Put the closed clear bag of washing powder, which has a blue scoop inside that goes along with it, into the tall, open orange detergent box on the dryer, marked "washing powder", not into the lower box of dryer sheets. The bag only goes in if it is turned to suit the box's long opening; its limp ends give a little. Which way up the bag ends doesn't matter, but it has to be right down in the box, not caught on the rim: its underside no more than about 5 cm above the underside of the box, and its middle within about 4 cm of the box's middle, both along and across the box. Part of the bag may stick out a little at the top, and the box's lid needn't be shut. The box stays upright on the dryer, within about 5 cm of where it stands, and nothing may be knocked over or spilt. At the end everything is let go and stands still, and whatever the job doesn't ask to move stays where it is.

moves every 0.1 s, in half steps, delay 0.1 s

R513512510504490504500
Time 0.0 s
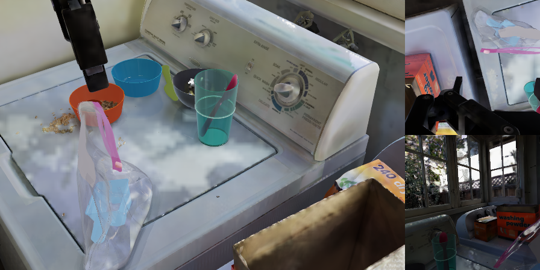C538 R469575373509599509463495593084e355513314

R527526521510480510500
R538538530517468514500
R547542538524460518500
R548538539526456520500
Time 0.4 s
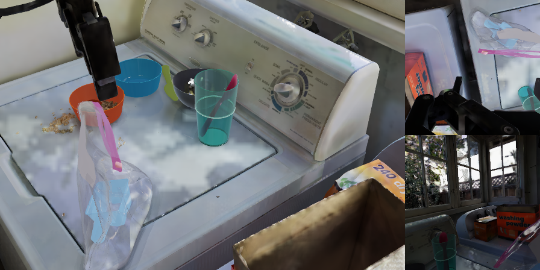C538 R470579375504599513456490589084e359513315

R547532544527454521500
R541526544526454520500
R534524542527452521500
R527522541526452523500
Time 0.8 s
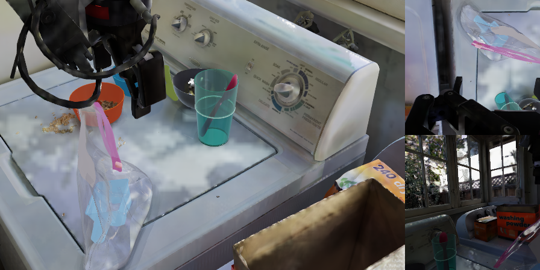C538 R476586379491597525440475576084e370512318

R524522538526452523500
R521522538526452523500
R521522538526452520500
R517524537526452520500
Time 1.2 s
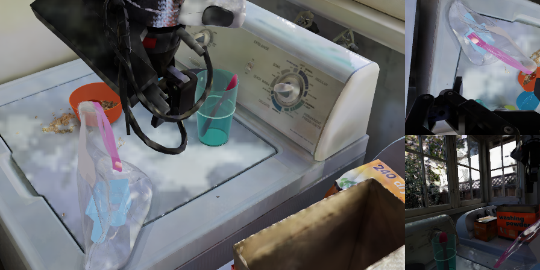C538 R478592383475592532428461557084e382513322

R514524537527452521500
R510526535527452521500
R509526534527452521500
R504528533527452521500
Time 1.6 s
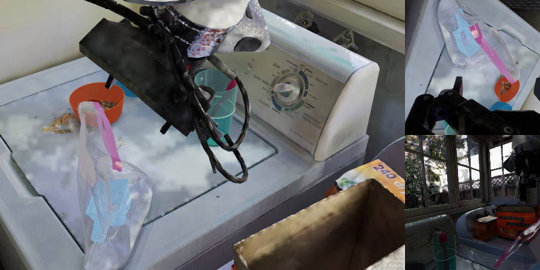C538 R477598387459585534422448535084e394517328

R502530530527454521500
R497528528527456521500
R493526527526460520500
R493518524523466517500
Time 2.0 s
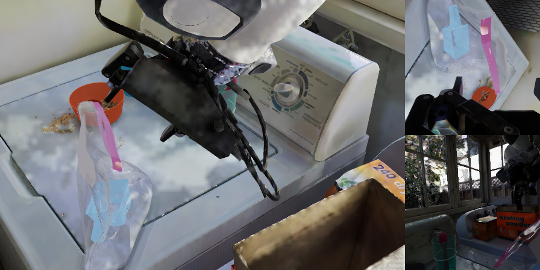C538 R475604391443576532423438512084e405522333

R493512521518474513500
R496504518516480510500
R496498516514484508500
R496494513513486507500
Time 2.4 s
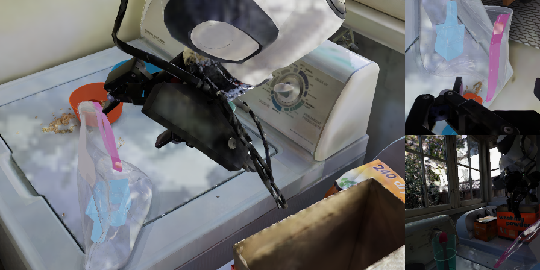C538 R473609393435571528426433498084e411526336

R494494511513488507500
R494496511513488507500
R496494510511490506500
R499492510510492504500
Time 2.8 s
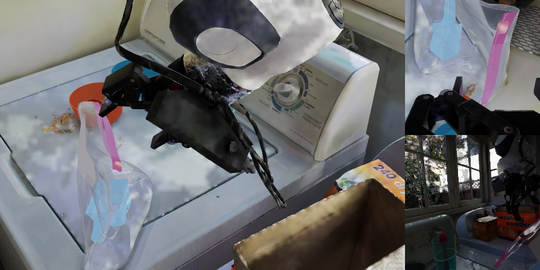C538 R471611394432568526428431492084e412527337

R503488508507496504500
R504486507507498504500
R506484506507498504500
R506484506507498504500
R507484507507498504500
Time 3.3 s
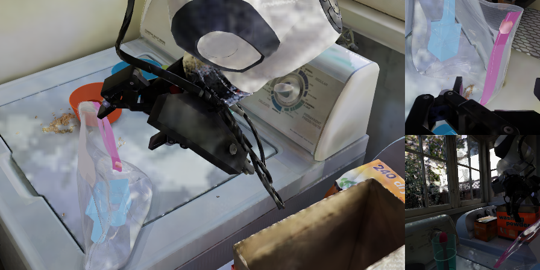C538 R470611394431567526429431490084e413527337

R509488506506498503500
R507492504
R503498503
hold
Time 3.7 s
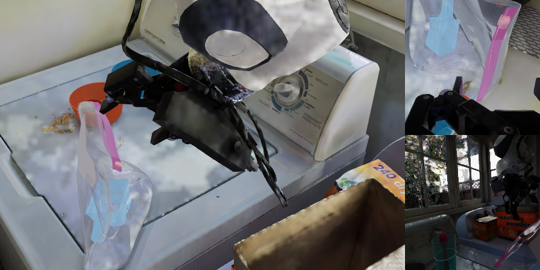C538 R471609395430566527430430487084e414528337

hold
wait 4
R484510510500500497500
R469522520
R453536530500500494500
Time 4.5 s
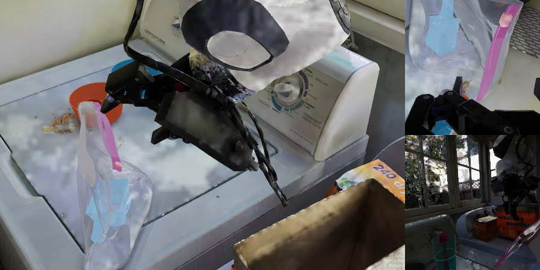C538 R471610396429565527430430486084e415529338

R445546533499502493500
R442546530499502493500
R453530519499502493500
R460524512500504494500
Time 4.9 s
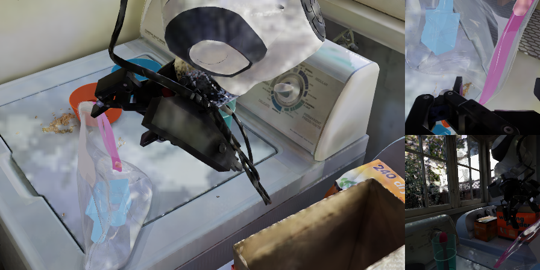C538 R466615400429566526430430486084e413528339

R466520509500504494500
R468522507500504494500
R470522507500504494500
R470520507500504494500
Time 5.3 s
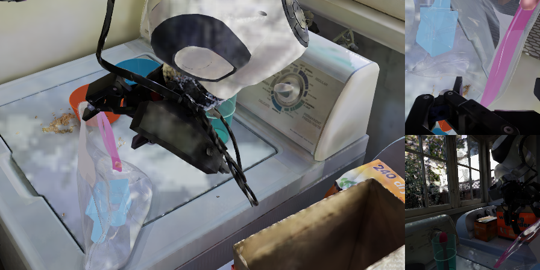C538 R462618402429566526430430486084e411527339

R472518509500504494500
R473518507500504494500
R473516507500504494500
R476514504500502494500
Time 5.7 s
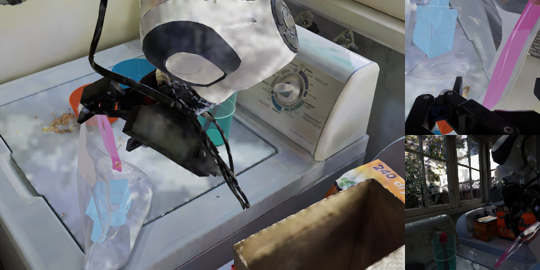C538 R460620403429565526430430486084e411526339

R480510503500502494460
R484508501501502493460
R487506499501504493460
R487506499501504493460
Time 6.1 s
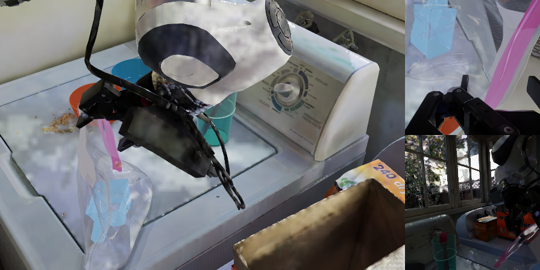C538 R459621404429566526430430486066e410526339

R486504497500502494460
R489502497500502497460
R494502497499500499460
R500502497499500499470
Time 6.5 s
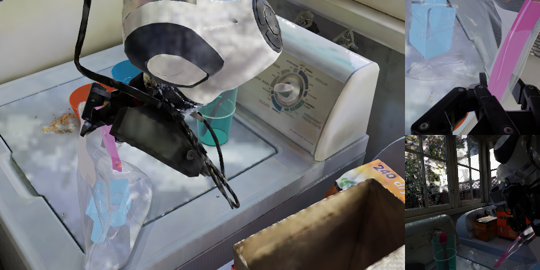C538 R457621404431567527428432486031e408524338

R503502497499500501470
R503502497499500501470
R503502497
R503502497
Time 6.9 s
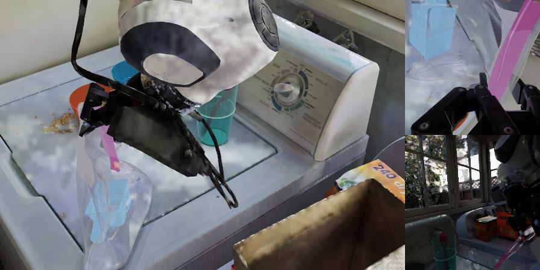C538 R457621404432568527428432487031e407524338

R503502497
R501502499
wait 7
R503482500
R503460500
R507422499500502500490
R513386499500506497490
R521352496501516496490
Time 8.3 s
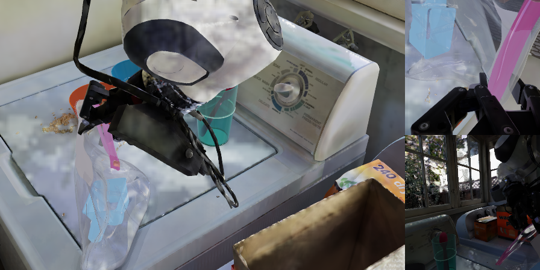C538 R457618403430567527429431486031e406524338

R524330490501524496490
R534320483503530494490
R524362487504526496490
R530366484504528496490
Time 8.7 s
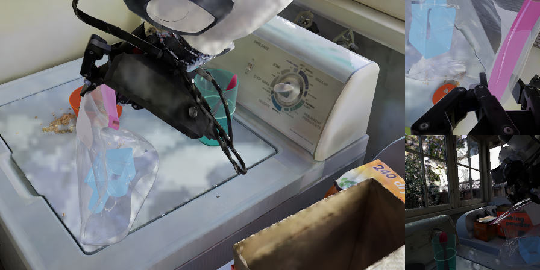C538 R461599401434568532426433492031e402521334

R539370480504532499490
R551360474504536499490
R569354464506542497490
R580354456506544494490
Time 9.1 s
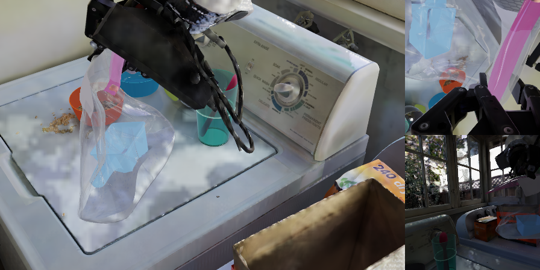C538 R468583398441569542425434502031e399518330

R590364449506546494490
R597374444506546494490
R593396449504542496490
R587414454504536499490
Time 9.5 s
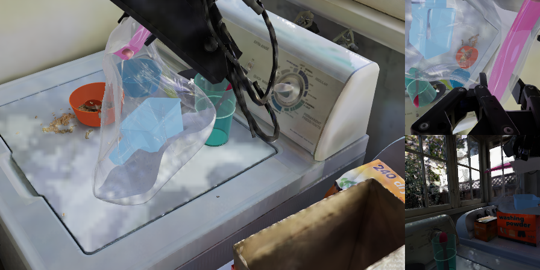C538 R482567389454570555425437517031e398518326

R583428461504532499490
R564446478503522500490
R566454478503522500490
R573456474504524499490
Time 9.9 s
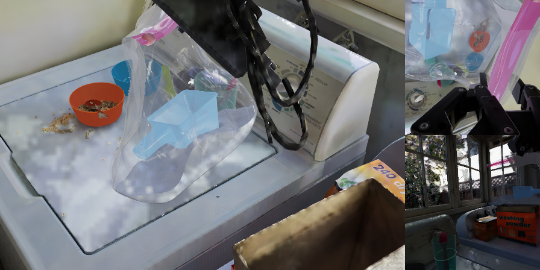C538 R492560381464570561427438528031e400519324

R585454466503528497490
R568458471503522497490
R573460469504524496490
R579464468504524496490
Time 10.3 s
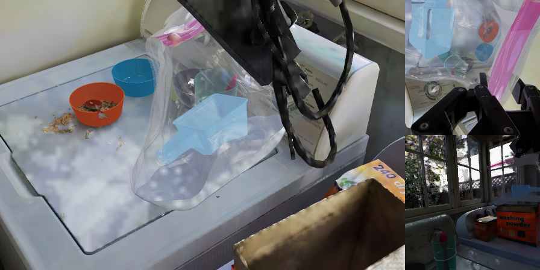C538 R501558376470570564429438535031e405520324

R593466463504528496490
R579468471504522496490
R582474468503522494490
R586478467503522494490
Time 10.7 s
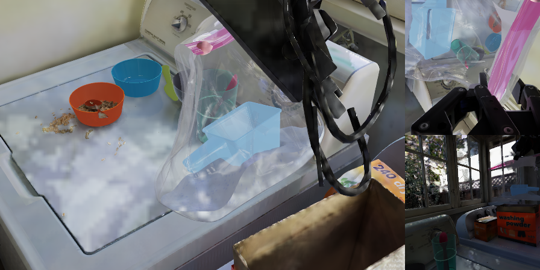C538 R510557370477570567432439541031e409523323

R596480463503524494490
R579478471504520496490
R579482468504520496490
R576484471503518494490
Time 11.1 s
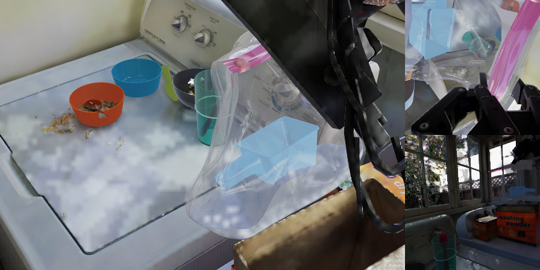C538 R520558364482571569435439546031e415526322

R576484471503518494490
R571482474503516494490
R559478480504514496490
R551478483504512496490
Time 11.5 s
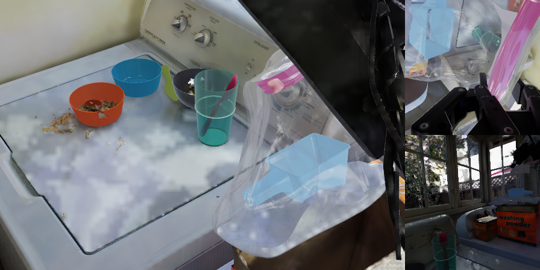C538 R527560360486571569437440549031e420530320

R545476486504510496490
R540476488504510496490
R535474490504508496490
R532474490504508496490
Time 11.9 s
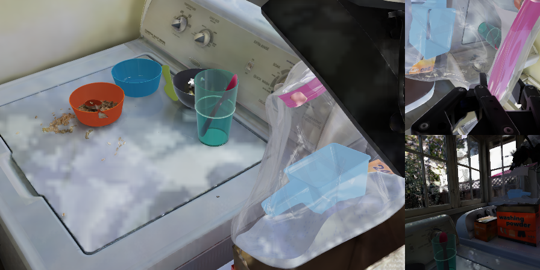C538 R532562358488571569438440551031e424533320

R531472489504508496490
R530474487506508497490
R525472489506508497490
R520470491504506499490
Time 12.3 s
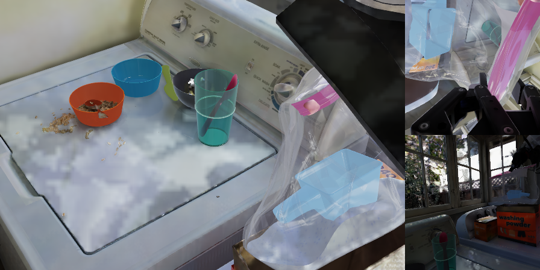C538 R535563357490571569438441552031e426536319

R516468496504506499490
R510466499504506499490
R508464500506506497490
R507464499507506499490
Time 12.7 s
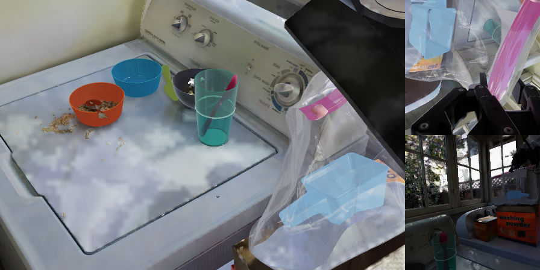C538 R536563356490572569438441552031e427537319

R506470497504504499490
R503480497
R501490499
hold
